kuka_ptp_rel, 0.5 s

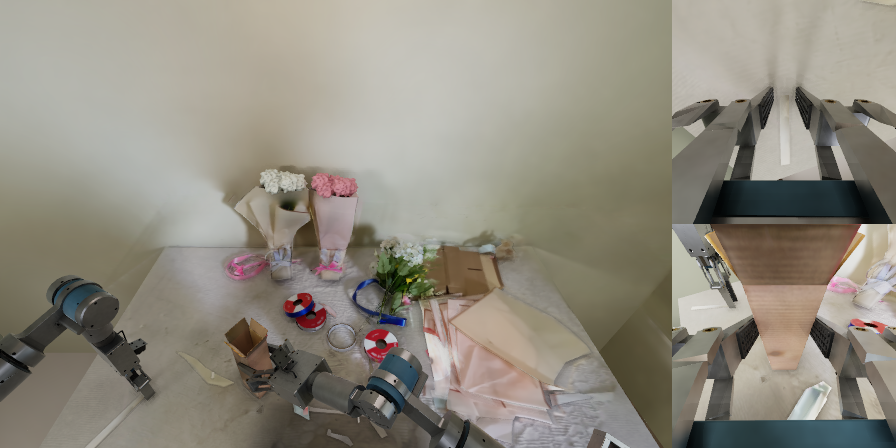R joints 128 -93 -144 -77 27 42 2, 440 189 131, 52 70 -50, 80 -60 0, 54. L joints -103 -62 116 -100 -31 99 3, 421 469 20, 1 0 -100, -51 -86 -1, 30. Torso joints 55. Base. Camera 49 -1 806, 80 1 -61, 0 -100 0

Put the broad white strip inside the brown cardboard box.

R: GRIP(51.2)
L: PTP_REL {A1 0.22, A2 -0.22, A3 0.18, A4 0.71, A5 0.38, A6 -0.75, A7 0.22}
L: GRIP(30.8)
